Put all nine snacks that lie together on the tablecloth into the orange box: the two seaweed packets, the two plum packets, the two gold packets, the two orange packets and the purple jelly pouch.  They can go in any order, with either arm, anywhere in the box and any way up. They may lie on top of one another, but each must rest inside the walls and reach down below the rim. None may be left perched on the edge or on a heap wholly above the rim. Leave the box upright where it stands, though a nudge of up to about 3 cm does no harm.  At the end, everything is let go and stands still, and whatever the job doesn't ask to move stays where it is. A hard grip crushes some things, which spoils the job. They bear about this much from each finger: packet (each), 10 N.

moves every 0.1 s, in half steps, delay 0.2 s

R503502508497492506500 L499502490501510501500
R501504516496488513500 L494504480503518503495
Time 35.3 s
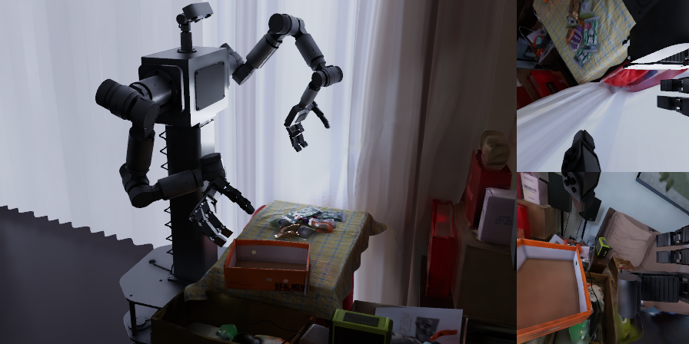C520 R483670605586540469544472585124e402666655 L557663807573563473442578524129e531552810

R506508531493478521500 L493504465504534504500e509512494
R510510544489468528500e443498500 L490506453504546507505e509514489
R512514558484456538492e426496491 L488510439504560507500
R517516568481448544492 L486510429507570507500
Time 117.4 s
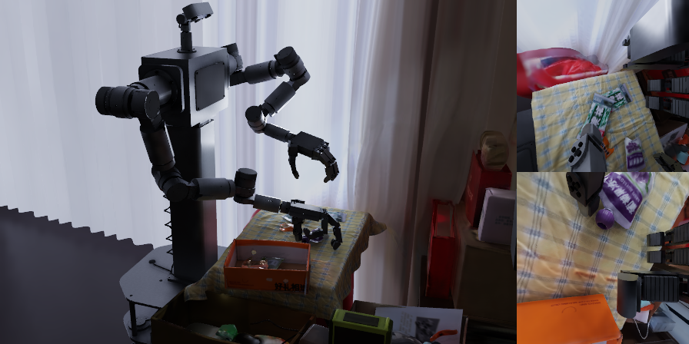C520 R546718674504600499418504558101e431660652 L549683743490599502599510489097e537595793

hold
hold
R499486501500500500495
R496474504500500500495
R493462516503500500492
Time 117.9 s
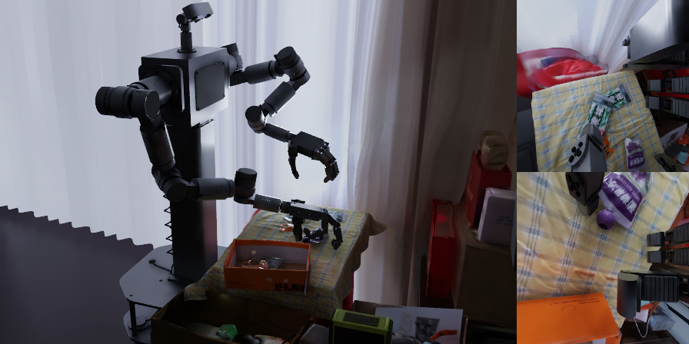C520 R546717674503600498418504558096e431660652 L549683743490599502599510489097e537595793

R491456523501500501495
R494466545503498500496
R498480564506496500500
R501486569503494500500
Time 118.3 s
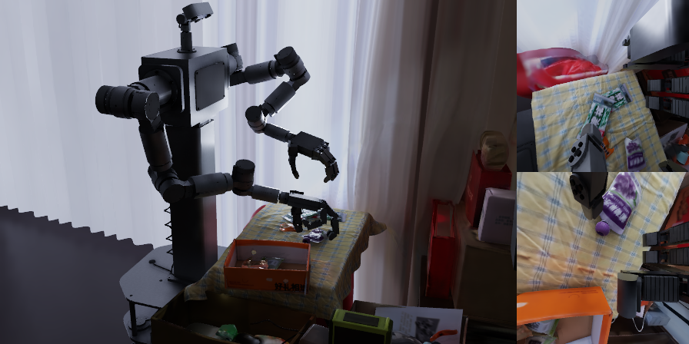C520 R544709681503600499418503557081e429660656 L549683743490599502599510489097e537595793

R503486571503494500500
R503490557
R501492538503498500500
R500496517e510496499
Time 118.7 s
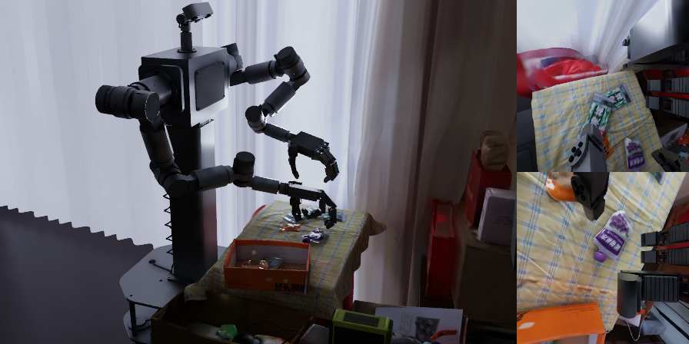C520 R545706694503600501416502554078e431658660 L549683743490599502599510489097e537595793

R500498506e509500492
hold
hold
hold
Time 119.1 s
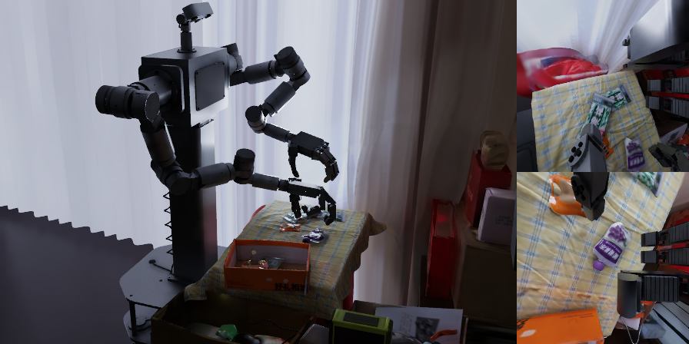C520 R545706695503600502416502554078e432657661 L549683743490599502599510489097e537595793

R513508490500502500500
R524516479499506501500
R527530476497506500506
R527542479500506500506
R516544485
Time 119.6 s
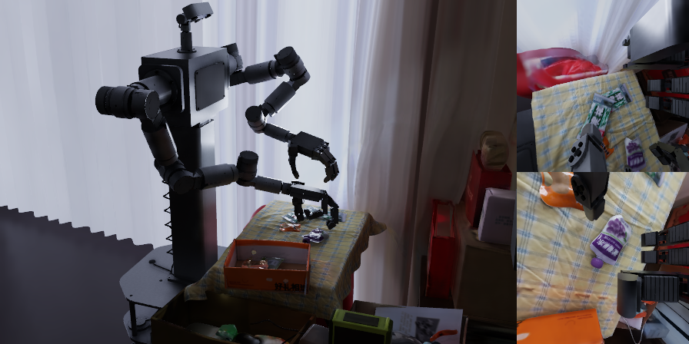C520 R548710692503600502417501556080e436655661 L549683743490599502599510489097e537595793

R507536496
R501534499
R501528499e540472503
R499514501500500497495e525482500
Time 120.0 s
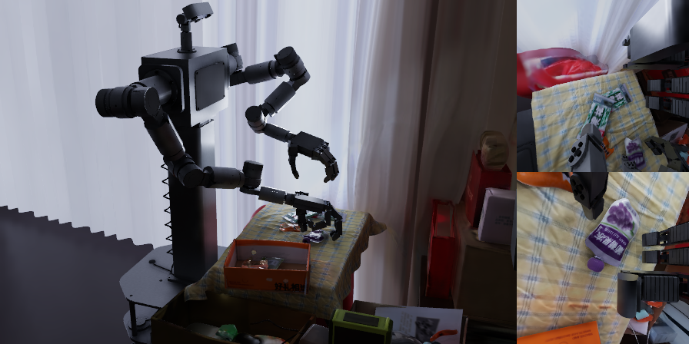C520 R550719690502600502418500558082e443651662 L549683743490599502599510489097e537595793

R497504500500500497495
R496504504503500497491
R496504504503500497494
R494502503503500497491
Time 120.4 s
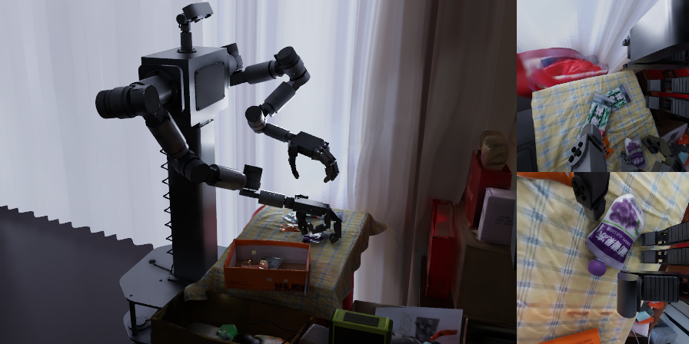C520 R550721691505600504418502558071e446649662 L549683743490599502599510489097e537595793

R494504503504500496494
R493506504507500496493
R494504503510500496495
R494506503513500493495
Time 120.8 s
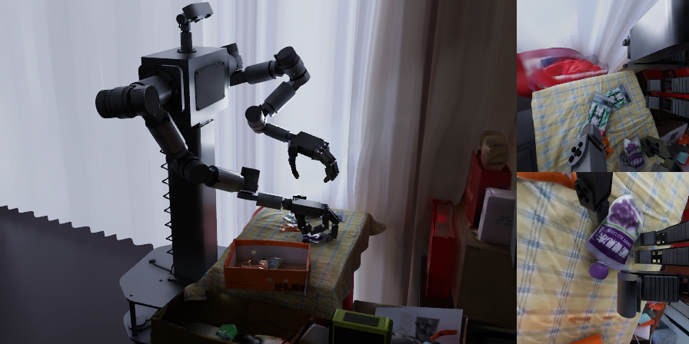C520 R549721692508599508419502558059e446650662 L549683743490599502599510489097e537595793

R494506503510500490500
R494506506510500490491
R493506507510500490495
R496506504506500494495
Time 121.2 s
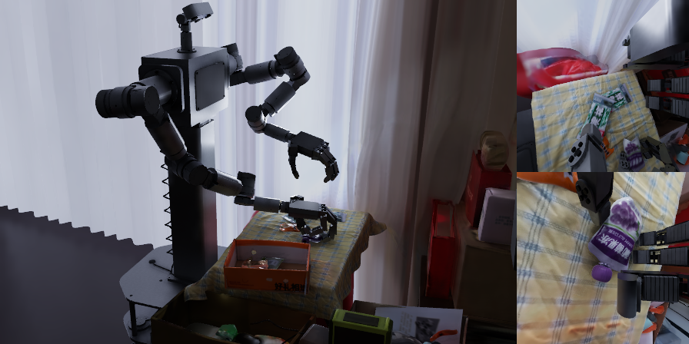C520 R549721692516597516419504559056e446649663 L549683743490599502599510489097e537595793

R497504503501500499495
R497504503501500501505
R497504503
R497504503
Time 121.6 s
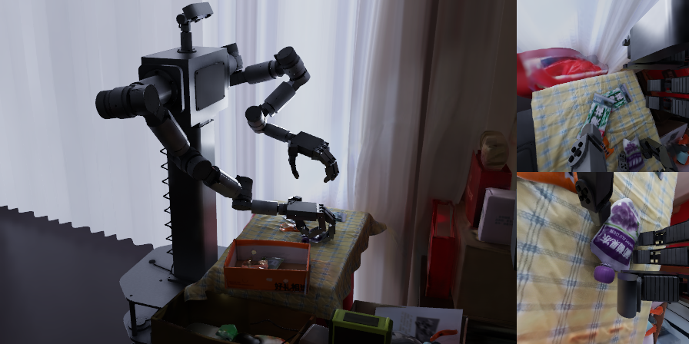C520 R548721692518597517419504559055e448647665 L549683743490599502599510489097e537595793

R497504503
R497504503
R497500503
R499498501
R497488500
R497480500e441556463
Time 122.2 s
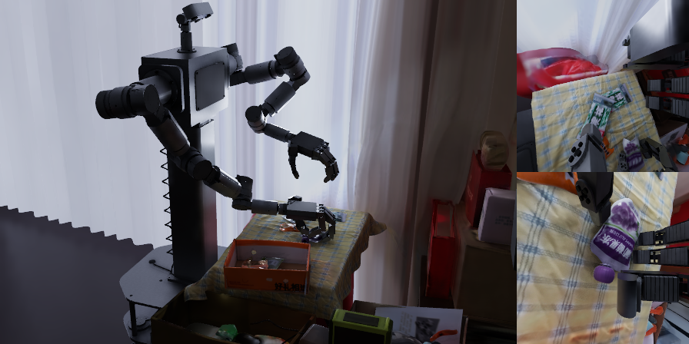C520 R548721693517597518419504559055e446648663 L549683743490599502599510489097e537595793

R492476503
R494470500
R497466500503500500491
R500466500501500499491
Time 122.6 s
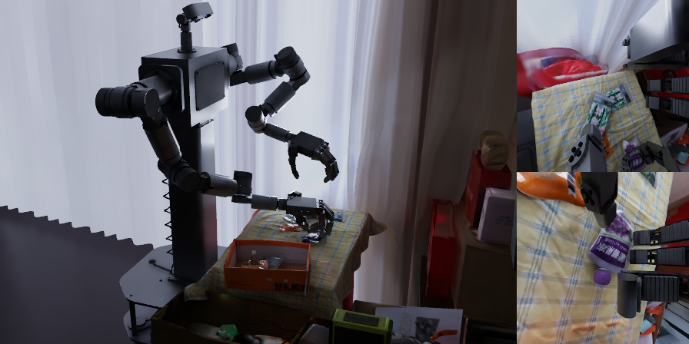C520 R547716693516597518419503558040e438655659 L549683743490599502599510489097e537595793

R500500500500500500505
R500500500
R500492497
R501494501
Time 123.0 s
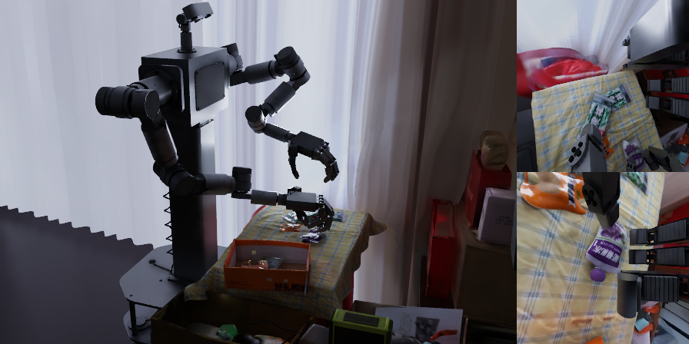C520 R547714693516597518419502558029e435657658 L549683743490599502599510489097e537595793

hold
hold
hold
hold
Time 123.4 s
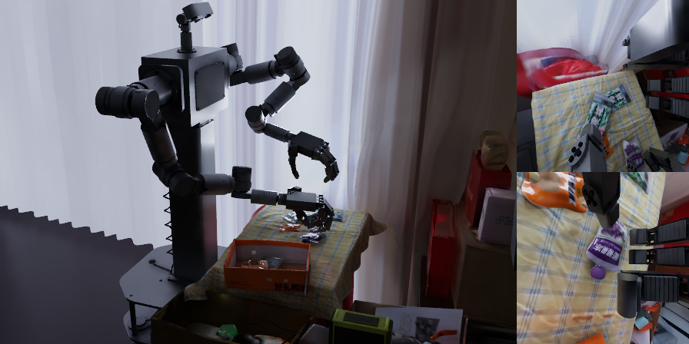C520 R547713693516597518419502558029e435657657 L549683743490599502599510489097e537595793

R499498499496498504512
R499496499491496511512
R500496500491496514521
R500498500491496514516
R501496501491494514521
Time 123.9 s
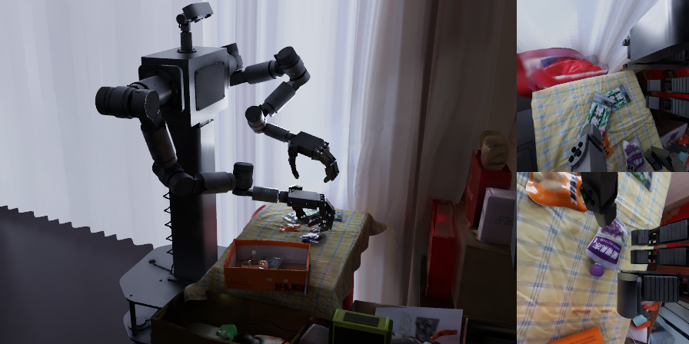C520 R547712692509599512417501556045e435657658 L549683743490599502599510489097e537595793

R501496501493494516516
R501496501493496516522
R500498503493496516516
R500498503490496516521
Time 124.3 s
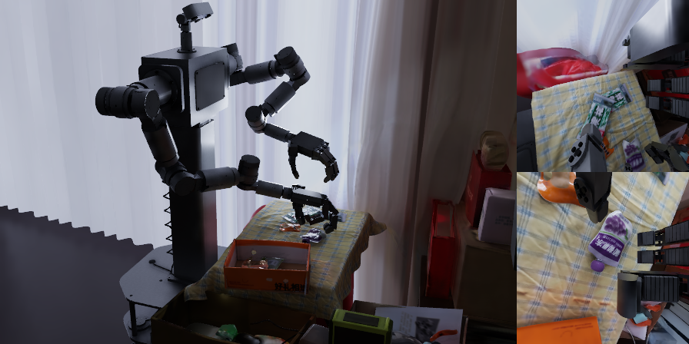C520 R547712692498600505415495553073e437656658 L549683743490599502599510489097e537595793

R500498500490496516516
R500506500496496510511e526488489
R500516500499498504505e518492490
R500524497
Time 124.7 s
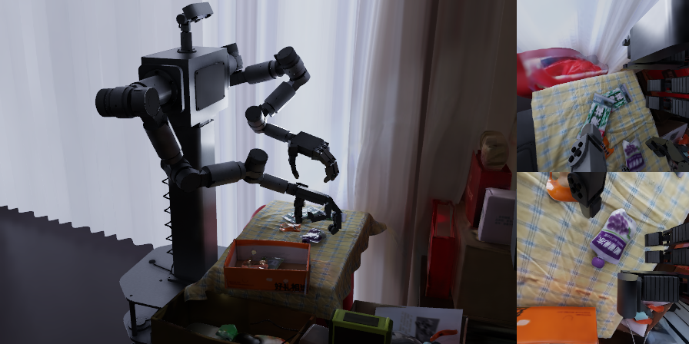C520 R547711693488599499415490551094e441654658 L549683743490599502599510489097e537595793

R501526499
R501522499
R500522500
R490514504
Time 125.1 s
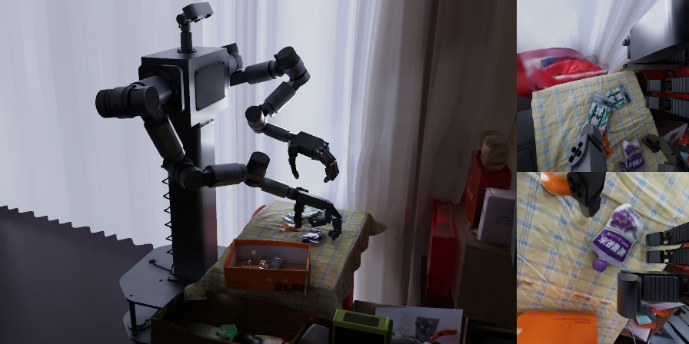C520 R547718692487599498415490551095e443653658 L549683743490599502599510489097e537595793

R482506507
R477504508
R476502507e486512491
R477502508e486510491
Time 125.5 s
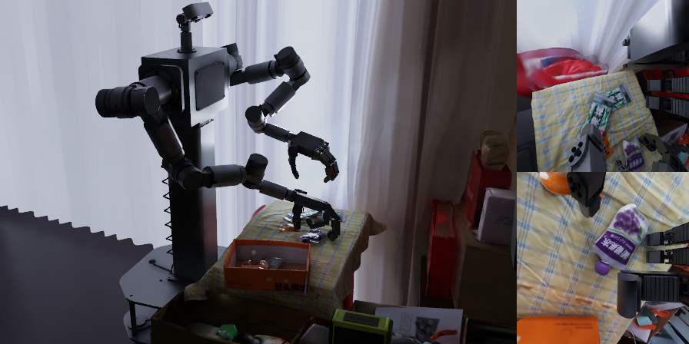C520 R545718693488599497414491551096e441654658 L549683743490599502599510489097e537595793

R479502507
R497500497503504492500
R514502486504510482500
R516504482500512477495
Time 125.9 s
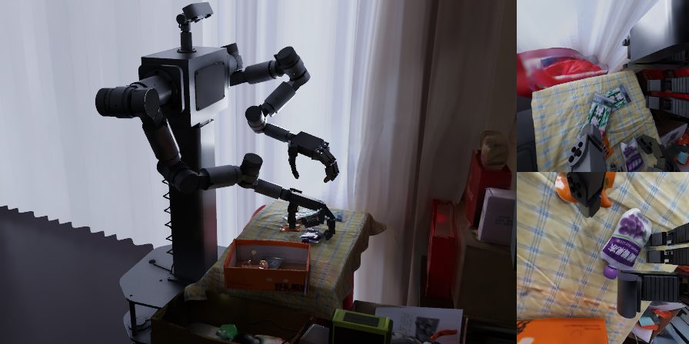C520 R541718695490600500415492552098e438655658 L549683743490599502599510489097e537595793

R511506483500510477495
R506508492499504487500
R501510496
R500510500
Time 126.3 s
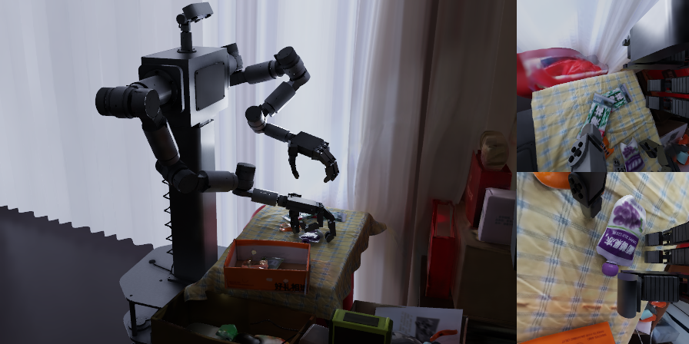C520 R544720691504600501418503558090e438655660 L549683743490599502599510489097e537595793

R500508500
R500504500
hold
R499504499
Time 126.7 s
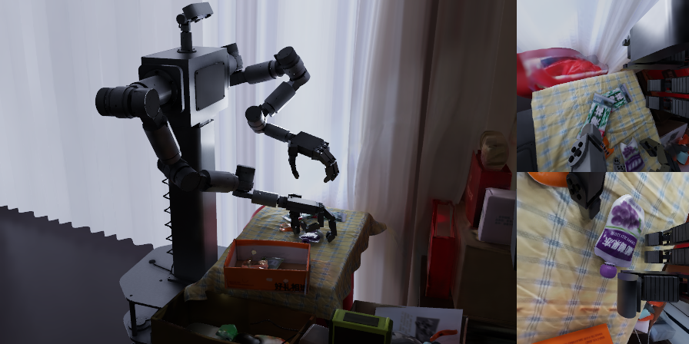C520 R545720692505600501418503558091e439654660 L549683743490599502599510489097e537595793

R499504499
R499504499
R499504499
R499502499
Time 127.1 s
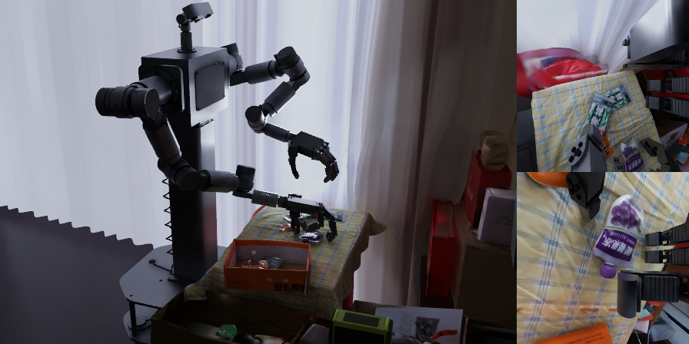C520 R545720692505600501418503558091e439654660 L549683743490599502599510489097e537595793

R497504500
R497504500
R499504499
hold
R497502500
hold
R499504499
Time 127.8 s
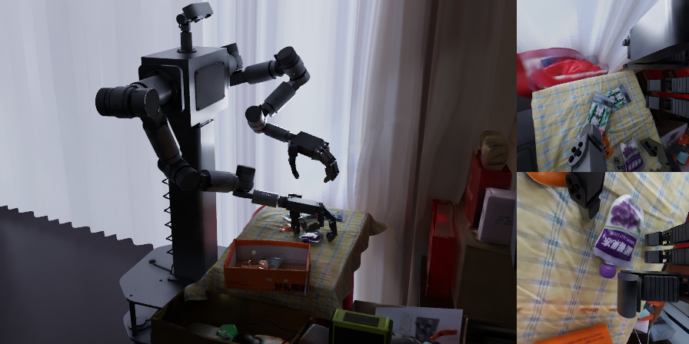C520 R545720691505600501418503558092e439654660 L549683743490599502599510489097e537595793

R499504499
R497504500
R497504500
R501504501499498501495
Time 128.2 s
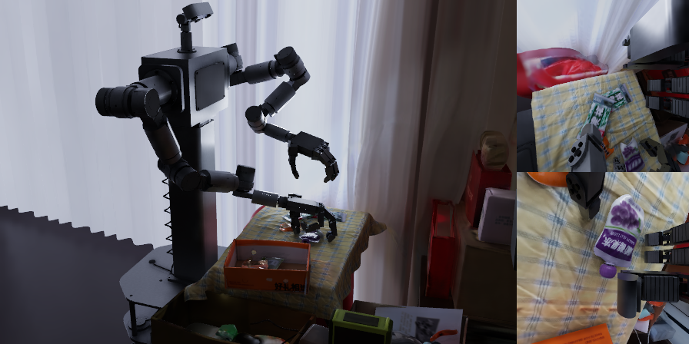C520 R545720692505600501418503558092e439654660 L549683743490599502599510489097e537595793

R506506506500496503495
R504508504501498501495
R500500500500500500500
R500500500500500500500
R497498500
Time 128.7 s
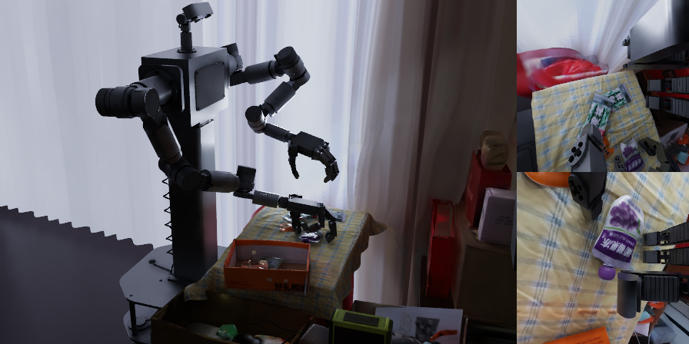C520 R545719692505600502417503556079e440654660 L549683743490599502599510489097e537595793

R499488499
R499488501
R499492501
hold
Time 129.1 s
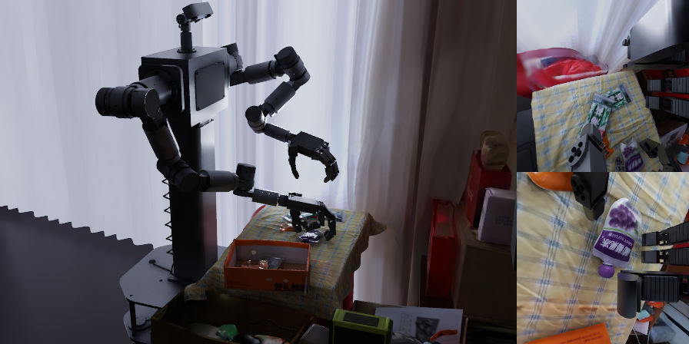C520 R545719692504600502418502557079e438655659 L549683743490599502599510489097e537595793

hold
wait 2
R504504501499496501500
R508506503497494503500
R507506501
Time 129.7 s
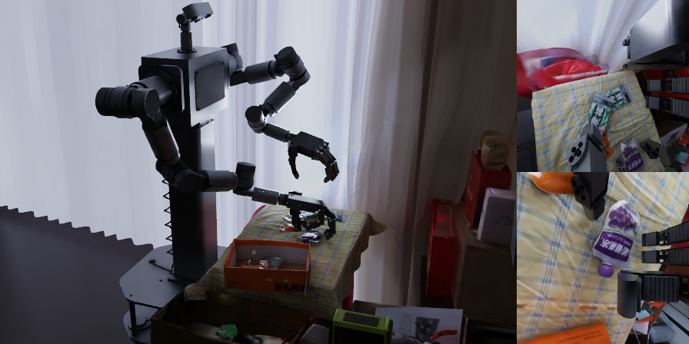C520 R545719693503600502417502556079e438655659 L549683743490599502599510489097e537595793

R504508501
R501506501
R503504500
R499504501501500499495
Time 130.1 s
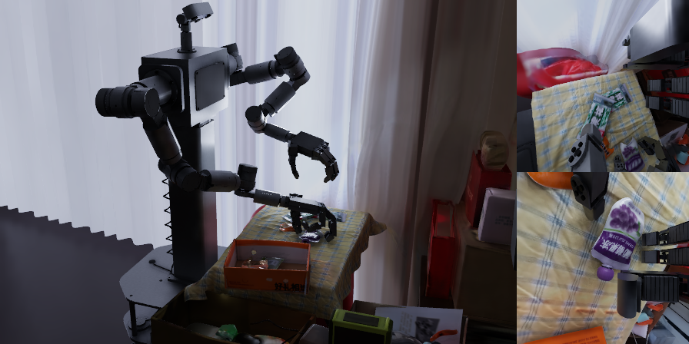C520 R545720693502600501416501554079e440654659 L549683743490599502599510489097e537595793

R496502504503500497495
R493504504503500497491
R494504503501500499492
R494504503503500497492
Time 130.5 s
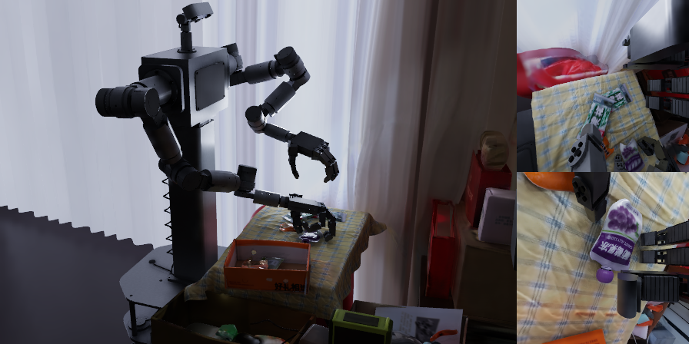C520 R545721693504600503416502555069e440654659 L549683743490599502599510489097e537595793

R494504503506500494494
R494504503504500493494
R494504503504500493500
R494504503504500493494e489504508
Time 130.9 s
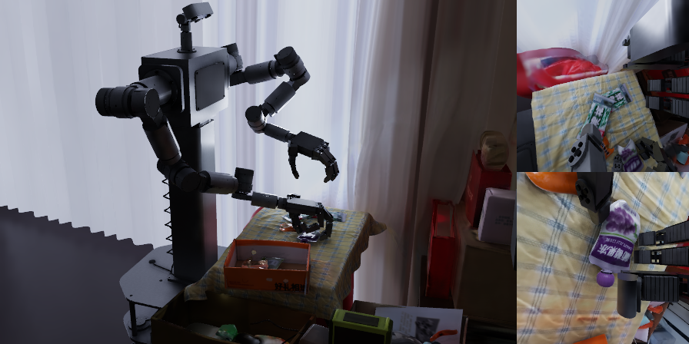C520 R544721694509599507416504555058e439655660 L549683743490599502599510489097e537595793

R494504503504500493495e490502513
R497504503501500496495
R499502501501500499505
hold
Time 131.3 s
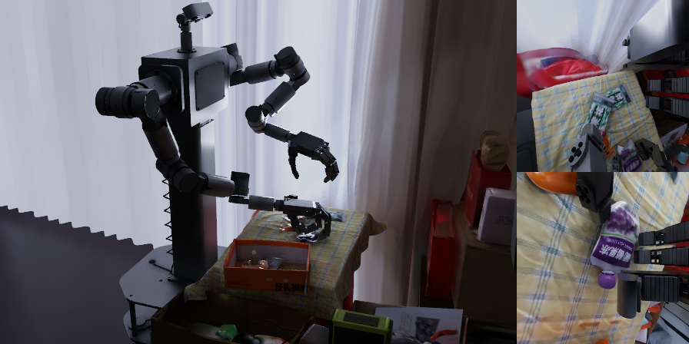C520 R544721695513599509417506555056e438655661 L549683743490599502599510489097e537595793

hold
hold
hold
hold
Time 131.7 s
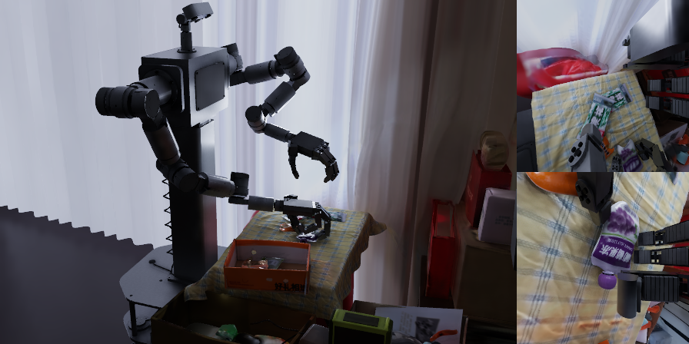C520 R544721695513599509417506555056e438655661 L549683743490599502599510489097e537595793

R499498501
hold
hold
hold
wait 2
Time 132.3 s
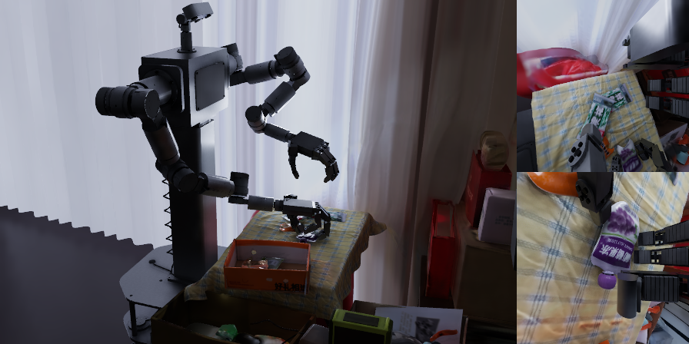C520 R544721695513599509417506555056e437656661 L549683743490599502599510489097e537595793

R500494500
R500492500
R500490500
R500486500500500500493
R499482499
R499480499
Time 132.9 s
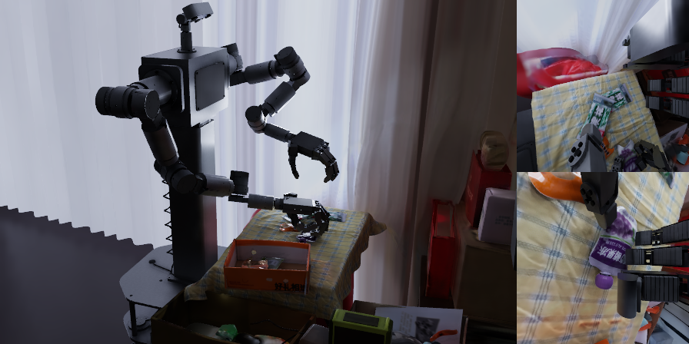C520 R543719695513599510417505555034e435657660 L549683743490599502599510489097e537595793

R500474500
R500500500
R500500500
R501492499
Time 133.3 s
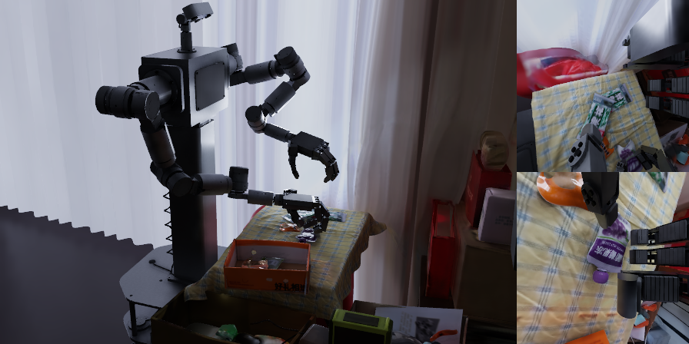C520 R543717695513599511416505555032e433658659 L549683743490599502599510489097e537595793

R501492499
hold
hold
hold
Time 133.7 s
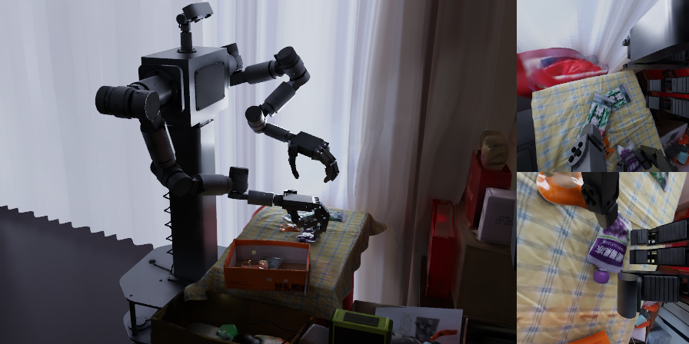C520 R543716695513599510417505555032e433658659 L549683743490599502599510489097e537595793

hold
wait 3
R504486493496500504508
R509474486493498507508
R513480476491498511529
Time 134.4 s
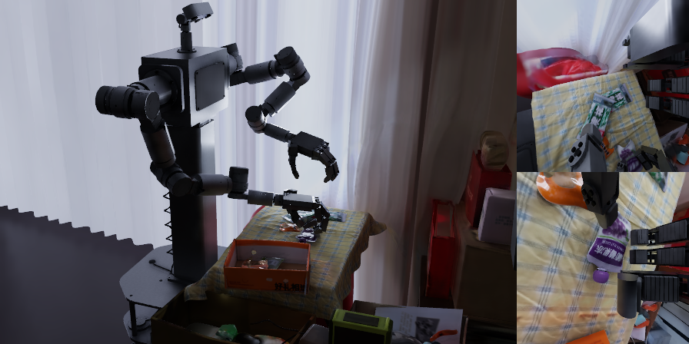C520 R544714694511599507416505554037e433658659 L549683743490599502599510489097e537595793

R517490466486498514526
R520492463486498514533
R520494463489498514523
R511496480496498507511
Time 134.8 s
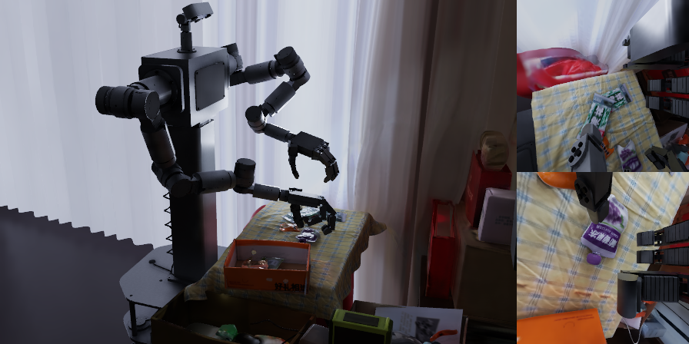C520 R546712687502600497415503552074e433658657 L549683743490599502599510489097e537595793

R504498496
hold
hold
hold
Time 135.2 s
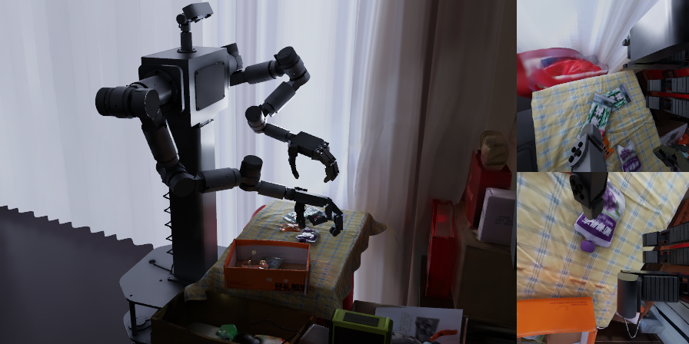C520 R548711684499600495415502552083e435657656 L549683743490599502599510489097e537595793

hold
R487502513506504497500
R474504525511506494500
R470512527509506494500
R476518524507506496500
R487526513
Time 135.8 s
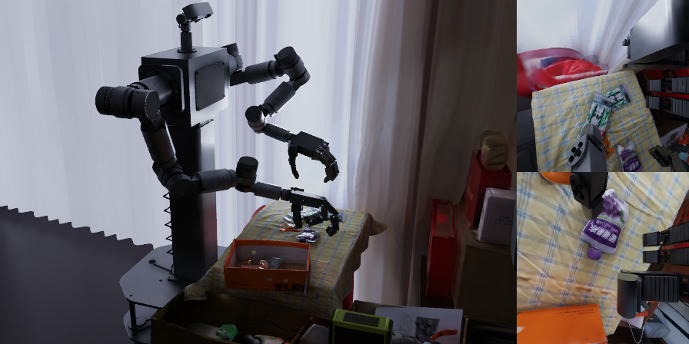C520 R544713689502600502417501555084e432658658 L549683743490599502599510489097e537595793

R496528501
R500522497
R501516499
R500512500
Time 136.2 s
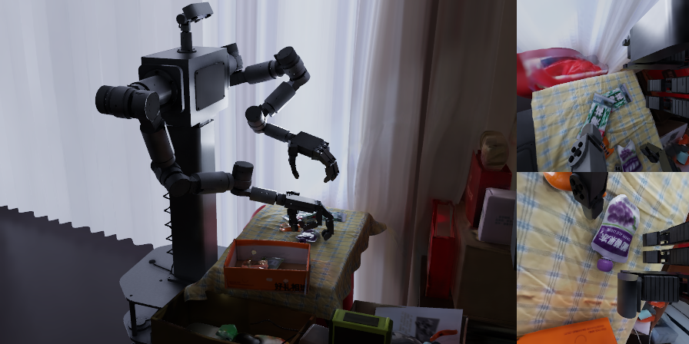C520 R542718690502600503417500556084e432658660 L549683743490599502599510489097e537595793

R500512500
R500508500e513496493
Re510498493
hold
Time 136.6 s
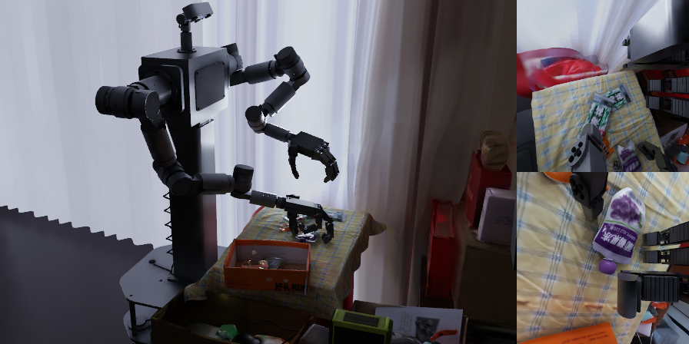C520 R542720691503600503417501556084e433657660 L549683743490599502599510489097e537595793

hold
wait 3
R501500499500500500495
R503502500501500501495
R500504503501500501491
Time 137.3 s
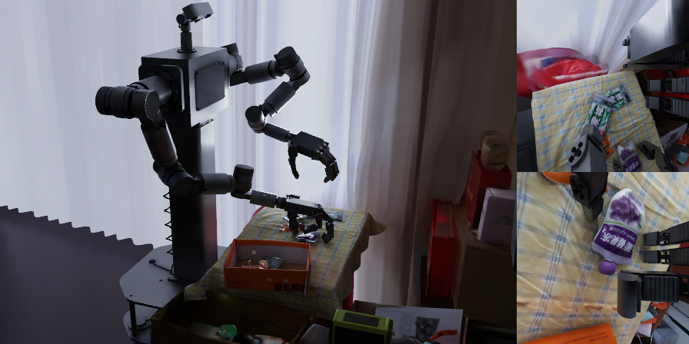C520 R543721690502600503417500556080e434657659 L549683743490599502599510489097e537595793

R497504503500500503492
hold
hold
hold
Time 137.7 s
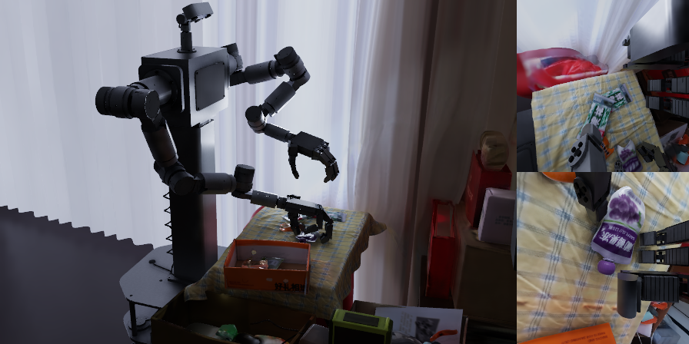C520 R543721690501600503417500556068e435657659 L549683743490599502599510489097e537595793

hold
R499502504500500497495
R500504508499500496495
R500504506499500499492
R499504504503500500494
